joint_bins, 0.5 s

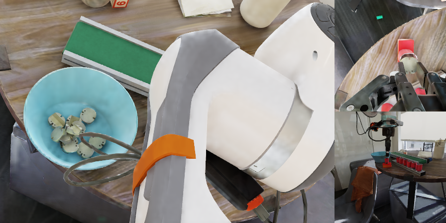R joints -3 5 -28 -103 5 103 20, 498 -267 92, -8 10 -99, 78 63 0, 25. Camera 298 0 711, 40 -34 -85, -14 -94 31

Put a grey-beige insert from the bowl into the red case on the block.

129 129 126 128 133 127 124 1
